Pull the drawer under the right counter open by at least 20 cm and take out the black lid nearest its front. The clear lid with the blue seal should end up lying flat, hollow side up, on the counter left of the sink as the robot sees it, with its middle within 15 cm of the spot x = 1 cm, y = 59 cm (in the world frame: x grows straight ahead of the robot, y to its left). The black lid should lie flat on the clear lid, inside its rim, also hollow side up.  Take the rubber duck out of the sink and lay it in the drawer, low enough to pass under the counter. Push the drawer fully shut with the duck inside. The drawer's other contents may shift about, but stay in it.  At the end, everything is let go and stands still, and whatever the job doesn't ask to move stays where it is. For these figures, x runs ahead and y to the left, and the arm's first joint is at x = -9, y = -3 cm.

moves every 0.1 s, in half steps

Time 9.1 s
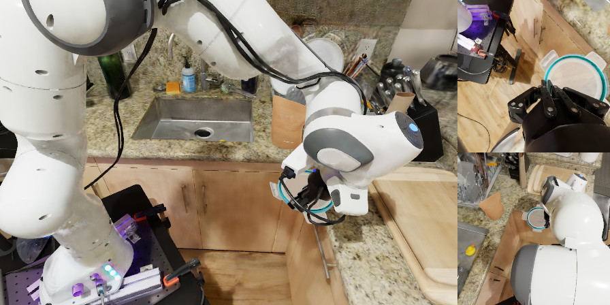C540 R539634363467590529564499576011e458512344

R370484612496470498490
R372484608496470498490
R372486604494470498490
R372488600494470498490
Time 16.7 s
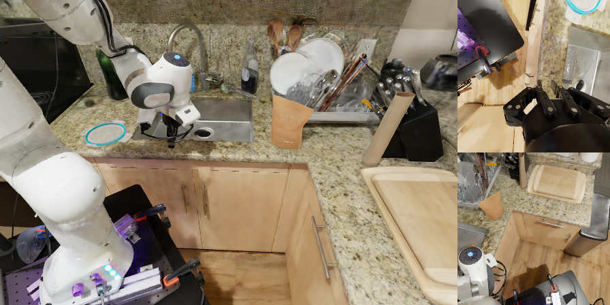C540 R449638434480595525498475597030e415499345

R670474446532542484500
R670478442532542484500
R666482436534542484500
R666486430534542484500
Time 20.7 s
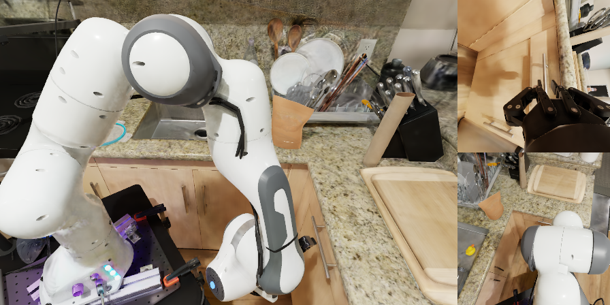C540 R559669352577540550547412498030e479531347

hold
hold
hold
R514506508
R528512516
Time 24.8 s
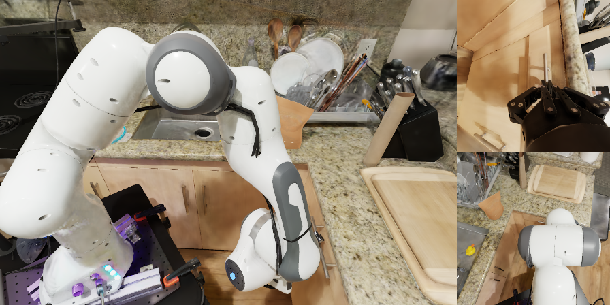C540 R569674359577540550547412498012e482536350

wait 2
R490498498500500502490
R478498498
R456498500500500508490
R438498500500500512490
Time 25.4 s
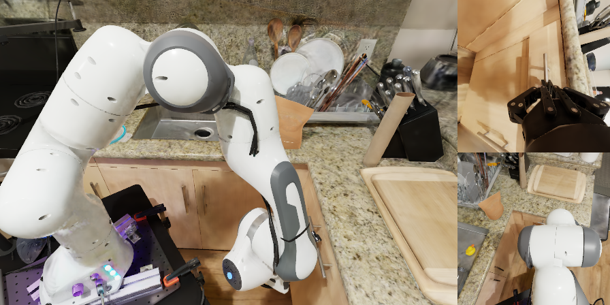C540 R567674359576541550548412498012e482536350

R414498502500500518490
R394498502500500524490
R376500502500502528490
R364500504500502532490
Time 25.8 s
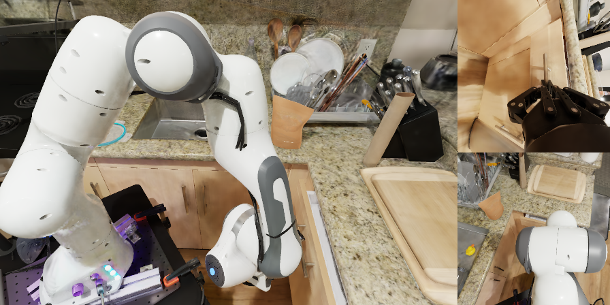C540 R552674360572548551557418498012e477529349

R356500504500502534490
R352498504500502534490
R354498504500502534490
R356498504500500534490
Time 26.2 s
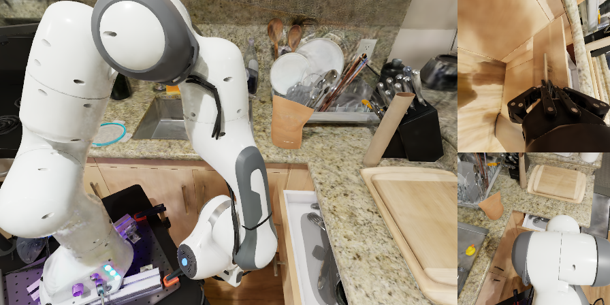C540 R531674360564558551568427497012e470521349

R368498504500500532490
R378498502500500530490
R398498502500502526490
R412498502500502522490
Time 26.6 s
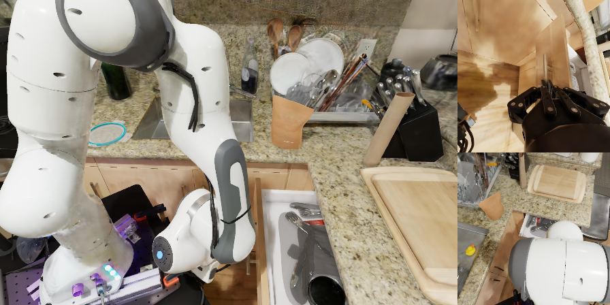C540 R515674361556565552577436497012e465516347

R434498500498502518490
R448498500498500516490
R466498500498500512490
R480498498498500510490
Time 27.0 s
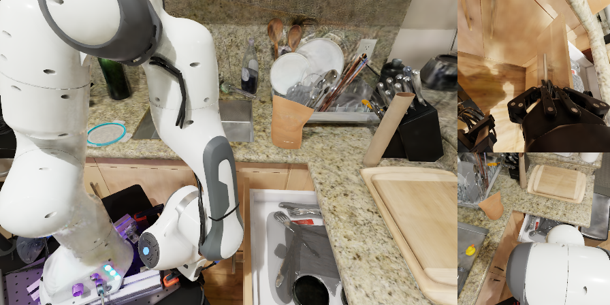C540 R504674362551568552581442496012e461514347

R492498498498502506490
R502498498
R508496498
R510496498
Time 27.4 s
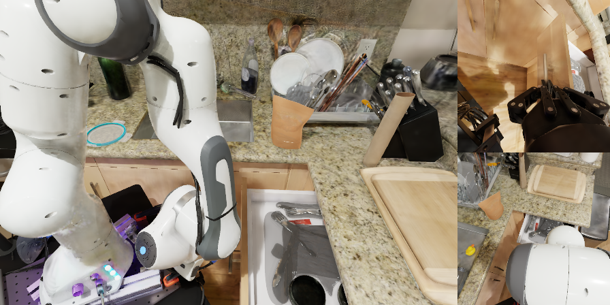C540 R502674362550569552582443496012e461513347

R512496498
R512496498
R512496498
R514496498
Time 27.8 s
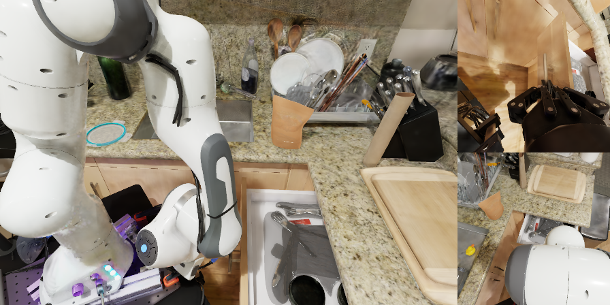C540 R502674362549570551583444497012e460513347

R514496498
R514496498
R514496498
R514496498
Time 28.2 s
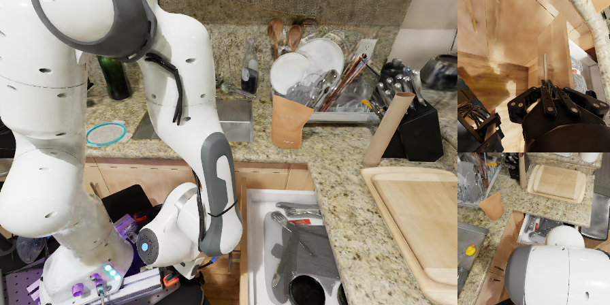C540 R502674362549571551583445497012e460513347

R514496498
R514496498500500498515
R514496498500500498515
R512496498500500498515
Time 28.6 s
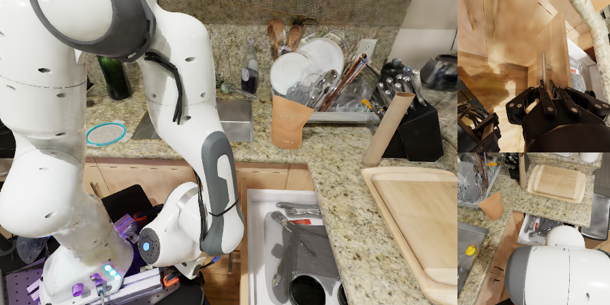C540 R503674361549571551583445497023e459512346

R504500500500500498507
hold
R496506504
R494506504
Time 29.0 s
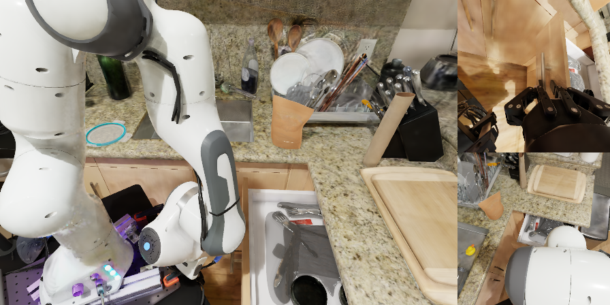C540 R504673361550571550583444496026e459512346

R494506504
R494506504
R494506504
R494506504
R486492494
R476478484
R470450468502500504500
R464422456502500508500
R478400450502504516500
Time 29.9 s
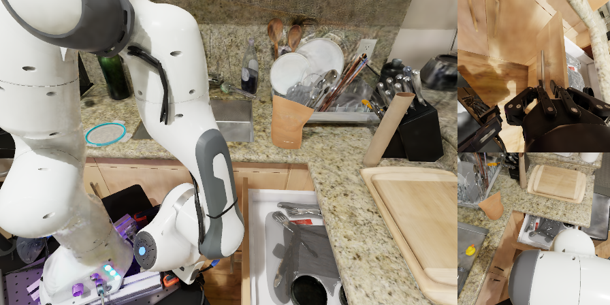C540 R502670356548572550584446497026e454509342

R492388454502506520500
R520394450502508526500
R540410444500510528500
R572440424500514534500
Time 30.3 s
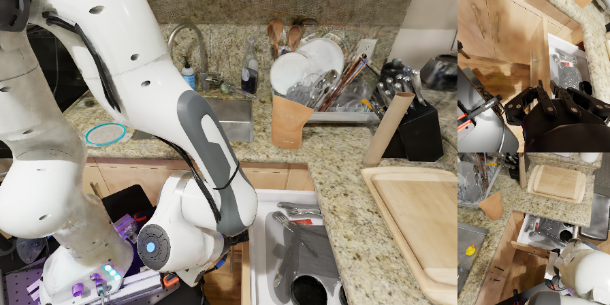C540 R506656348540577551590458493026e439502335

R600466406498516540500
R614490396496516544500
R622508392494514546500
R614530408496512546500
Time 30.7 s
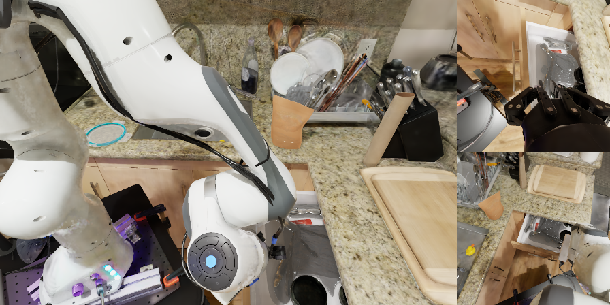C540 R523650333529583548596474487026e441503333

R604550424498512544500
R590572448498510542507
R578584466498508540507
R560582484498504534507
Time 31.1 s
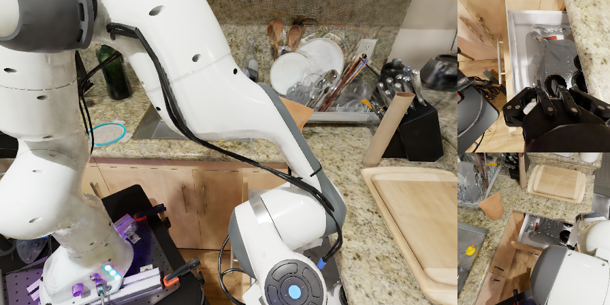C540 R536656324518587546598490481034e457510335

R546572492500502528500
R528550498500500518500
R516530502500500512500
R508512506500500508500
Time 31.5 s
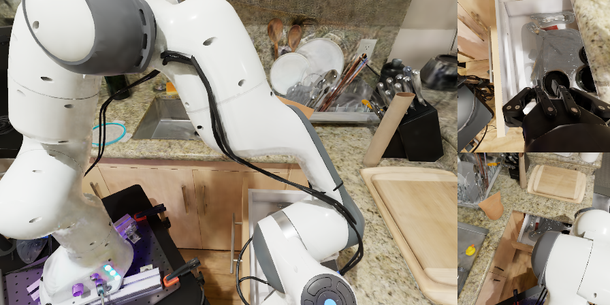C540 R540663323511588545598498480035e467517337

R504502510502500506500
R502498512
R500500512
R500500508
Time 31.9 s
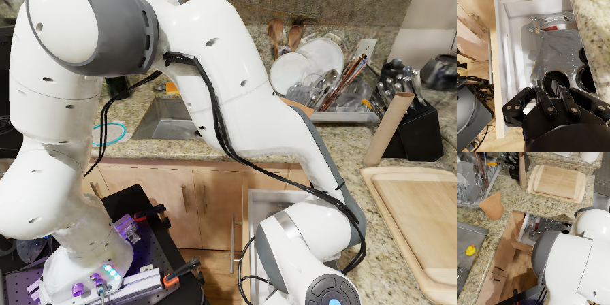C540 R540663323510588546598499480035e467518337

R500502506
hold
hold
hold
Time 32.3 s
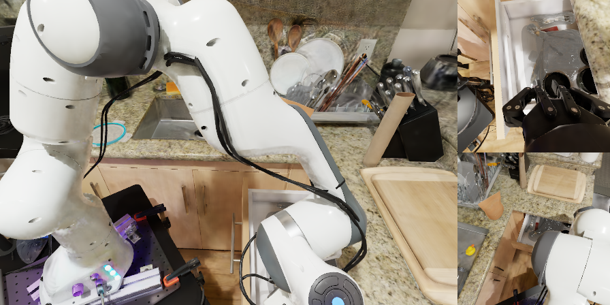C540 R540663324509588546598500480035e468518337

hold
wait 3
R500514500
R500528500
R502546500
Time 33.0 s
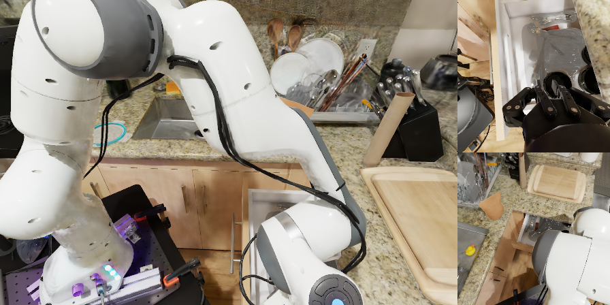C540 R540665324508588546598501480035e469519337

R504558500
R508566500
R510570498
R512562494498498494500
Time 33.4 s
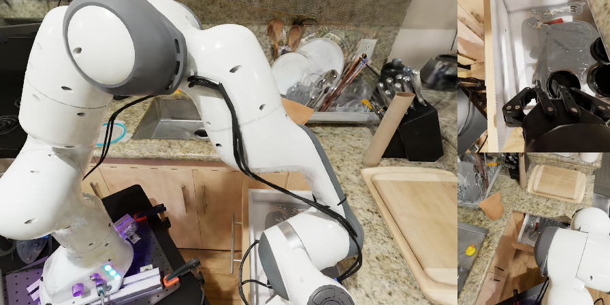C540 R539673325507588548598504480035e474524337

R512552492496498492500
R514532490496498492500
R512518490496500492500
R512508490494500492500
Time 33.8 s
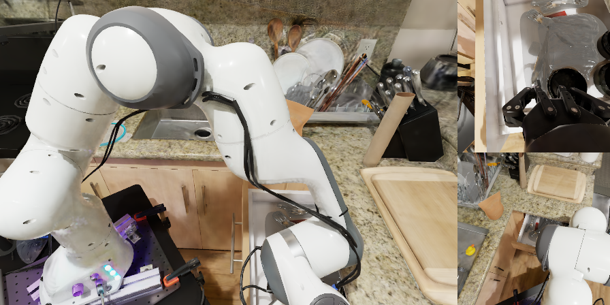C540 R540678325506588548598504480035e477527337

R510504492496500492500
R510502492496500492500
R508502492496500492500
R506504494496500494465
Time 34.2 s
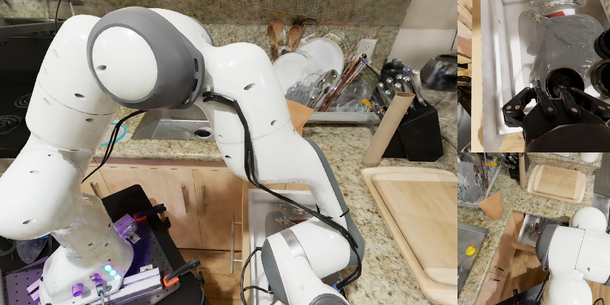C540 R541678325507588548598503480035e477527337

R502504496496500496465
R498504498498500498468
R496502500498500498477
R494500500500500500486
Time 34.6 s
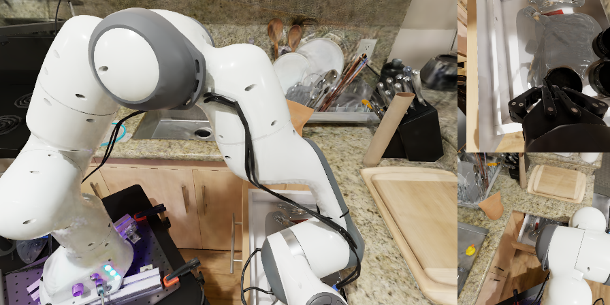C540 R542679324509588546598500480008e478528337

R494500502500500500493
R492500502500500500493
R494498502500500500493
R494498502
R494498502
R494498502
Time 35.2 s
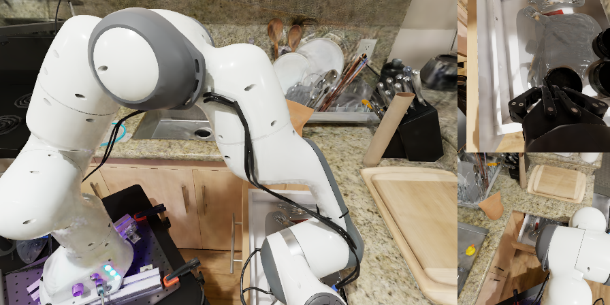C540 R541679324510588546598500480008e477528337

R494500502
R496500502
hold
hold
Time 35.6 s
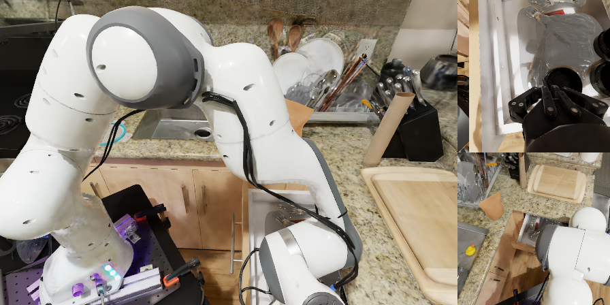C540 R541679324510588546598500480008e477527337

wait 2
R498480500
R496460500
R490422508500496500493
R486386516500492500493
R480358542500482502493
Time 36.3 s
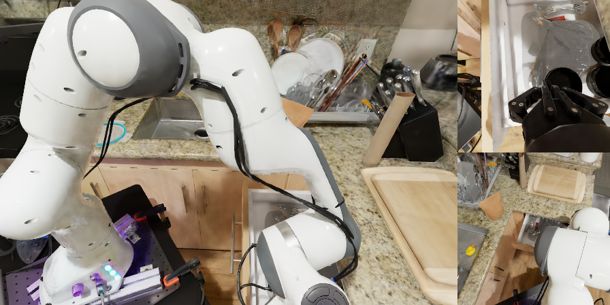C540 R540674324509588546599499483008e474524337

R474344570502474502493
R460344602504466504493
R446352618504460504493
R426376630504456506493
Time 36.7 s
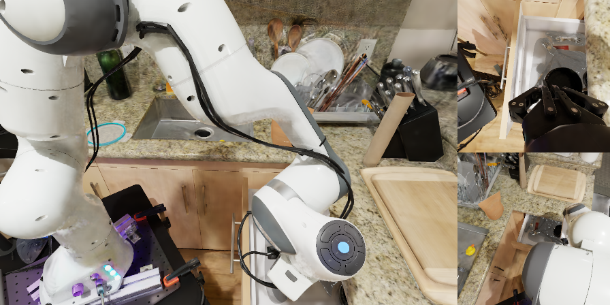C540 R536652339500589546600498504007e457511339

R410394636502454506493
R396420640502454506493
R390436642502456506493
R386446642500456506493
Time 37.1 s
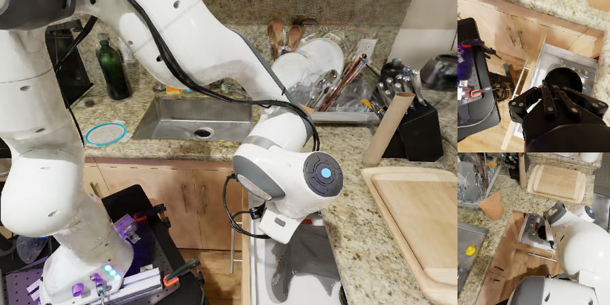C540 R522642362488589545595498531007e443504340

R388452638500456506493
R390454636498456506493
R390454632498456506493
R386458628498456506493
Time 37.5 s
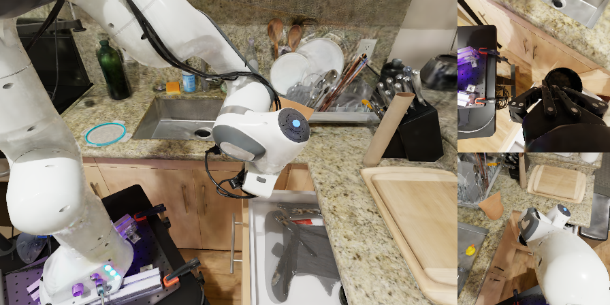C540 R506638385477588540584497554007e434501341

R382460624498456506493
R374464616496456506493
R370466610496454506493
R364470602496454504493
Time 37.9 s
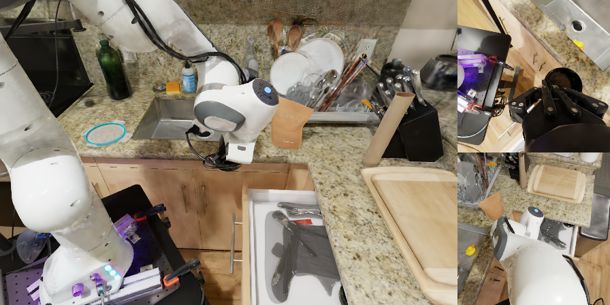C540 R490635403468588534569497572007e428500342

R360472596496454504493
R354476590494454504493
R352478586494454504493
R348482580494454504493
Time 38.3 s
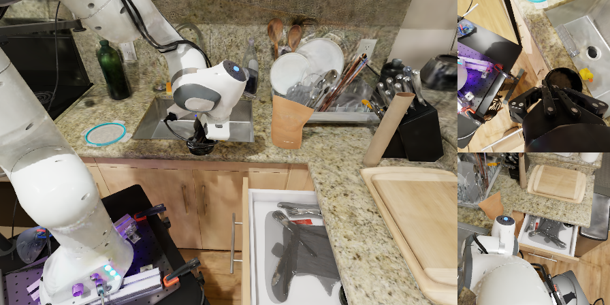C540 R464634420460589522544497590007e422499344

R346484574494454506493
R342488568494456506493
R340490566496458506493
R338492566496458506493
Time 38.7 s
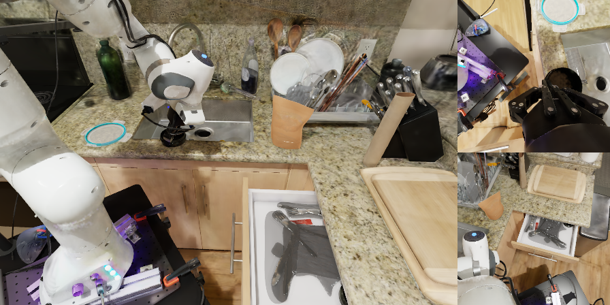C540 R439634430456589510518498598007e419499347

R338494570496458506493
R340496574496458506493
R340500580496458506493
R340504584494460506493
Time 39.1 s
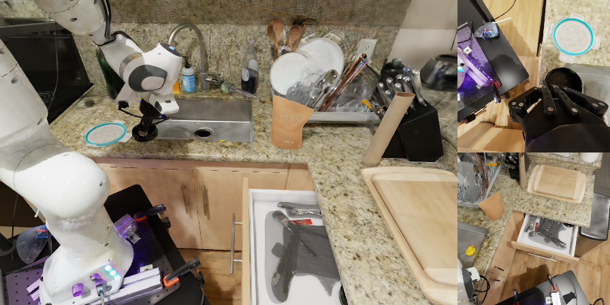C540 R414634438455589499492498600007e416500351

R338506586494460506493
R348512582494462504493
R358518578494462502493
R380520568494468500493
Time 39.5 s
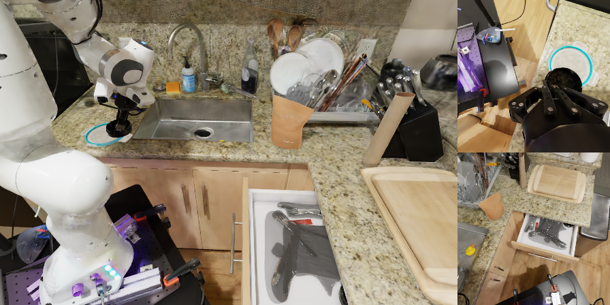C540 R389635446456589488469497595007e416502361

R396522560494472500493
R422520550494480500493
R444516544494488500493
R470510538494496500493
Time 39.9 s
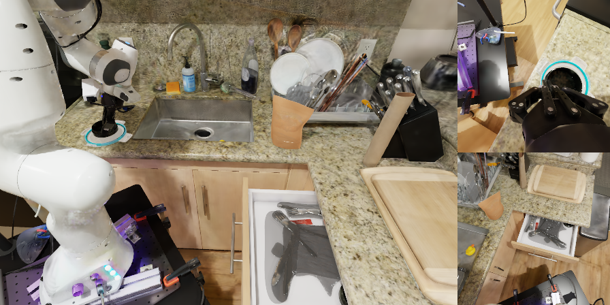C540 R376638450457589482457498590007e416506369

R490506532494500500493
R500502526494504498493
R504498522494504498493
R504498520494504498493
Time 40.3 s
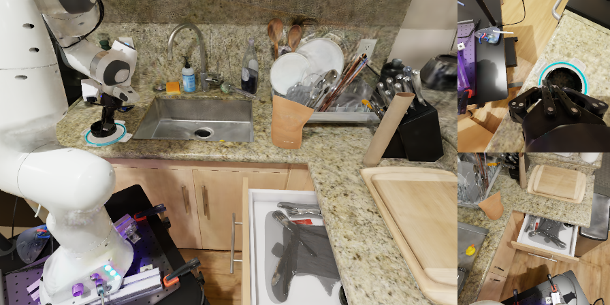C540 R374639451457588481455498589007e417507371

R504496520494504498493
R504498516494504498493
R502498508494502500493
hold
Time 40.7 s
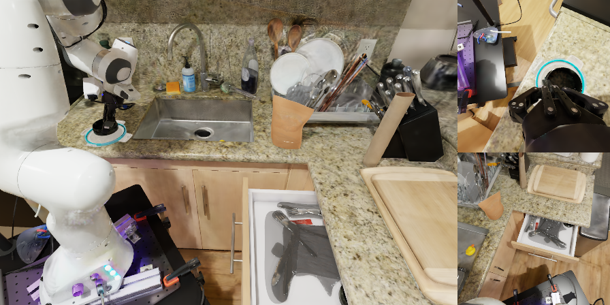C540 R375639454458588481457499590007e417508373

hold
R500498496
R500498496
R500498496
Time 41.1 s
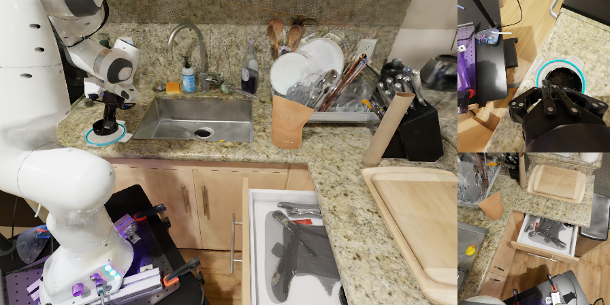C540 R375639454457588479457500590007e418508374

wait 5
R488514504
R476528512
R476544512
R480556516
R488550518
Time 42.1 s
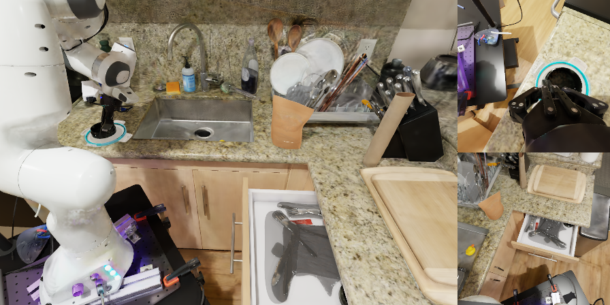C540 R372642453458588478456502590007e417509376

R494536518
R498522520
R498512520506504500493
R498510518506504500493
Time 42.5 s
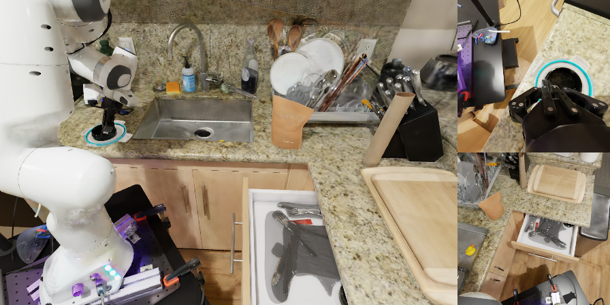C540 R372645454457588477456502590007e418511379

R498512514
R496510510
R496508506
R496506502
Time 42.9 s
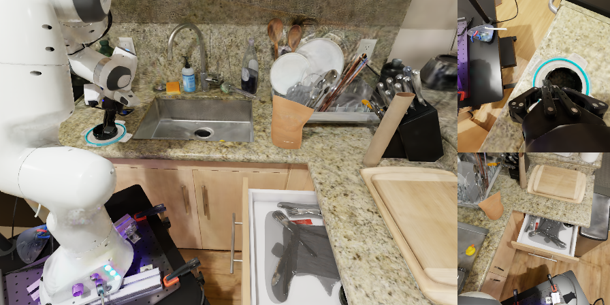C540 R372646456458588480457500590007e418511379

R496506500
R496506498
R496504498
R496504496
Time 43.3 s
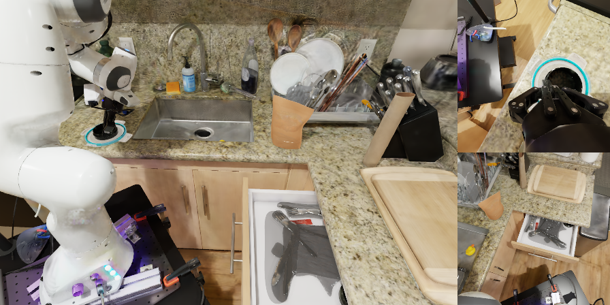C540 R372646456458589481457500590007e418511379

R496504496
R498504496
R498504496
R498504496
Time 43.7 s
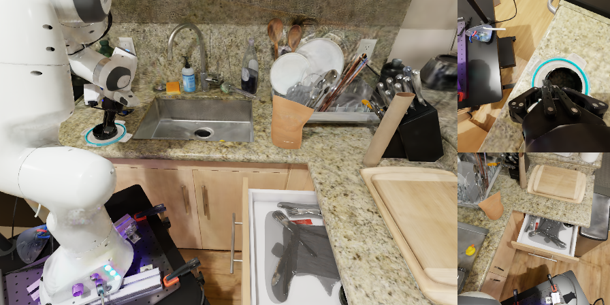C540 R372646456457588481458499591007e418511379

R500504496
R500504496
R500504496498498500516
R500504496498498500516
R500504496498498500515
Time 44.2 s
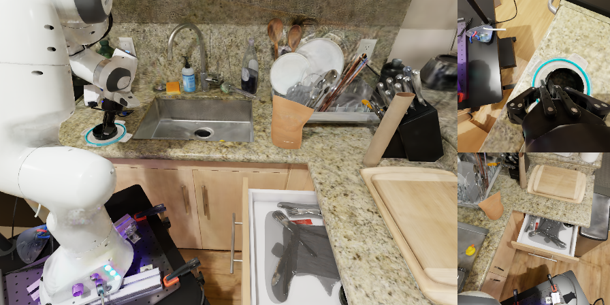C540 R371647455457588480458500591020e418512380

R502498500500498500507
R506488506
R506486506
R506486506
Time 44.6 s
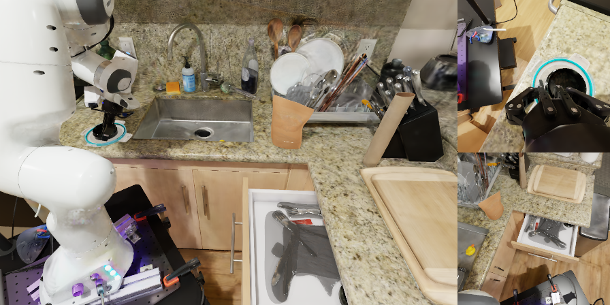C540 R371648455457588479458501591023e418512381

R506488504
R506490500
R504492496
R504494494
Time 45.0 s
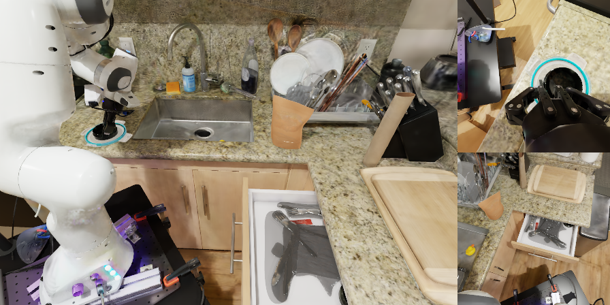C540 R371646456457588480458500591023e418512380

R506478494
R510462492
R522444494498500498500
R532432496
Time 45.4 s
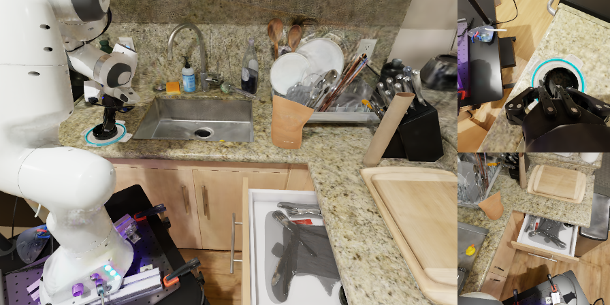C540 R373642457457588481457499590023e418510377

R556442504498506494500
R574458510498510492500
R608478520498518488506
R634494526496522486506
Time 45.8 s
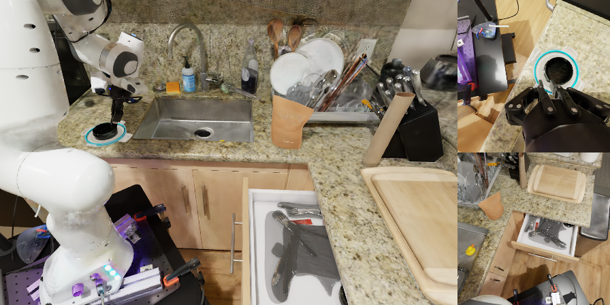C540 R385635459461591484461499592027e419507372

R654500532496526484508
R664502538496526484500
R664500542496528484506
R662500544496528484500
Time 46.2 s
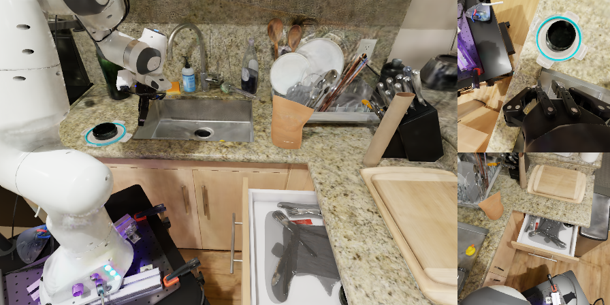C540 R409635464467594489471501596033e423507371

R660504548496528484506
R660510550496528484500
R660514552496528484507
R660516554496528486500
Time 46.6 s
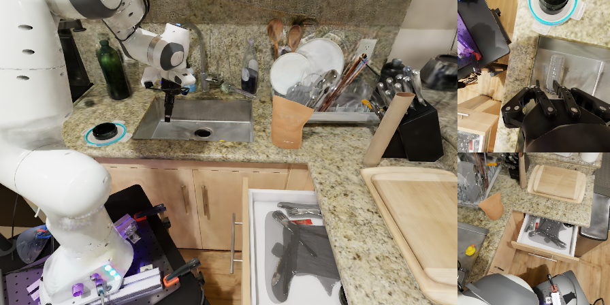C540 R435633470476597495485502599040e428508373

R662516556496528486506
R664518558496528486500
R664518558496528484507
R664520558496528484500
